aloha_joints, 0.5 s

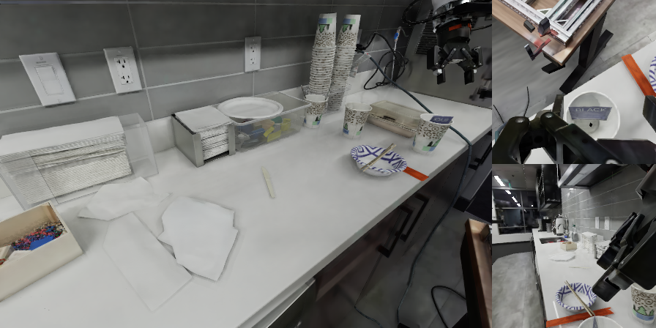R joints 74 -37 -114 -85 -23 67 18, 266 -417 226, -33 48 -81, 82 58 1, 81. Camera 395 498 405, 45 -70 -55, -84 -54 0
[1.294, -0.638, -1.989, -1.487, -0.398, 1.161, 0.307, 0.92]

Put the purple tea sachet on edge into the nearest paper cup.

done
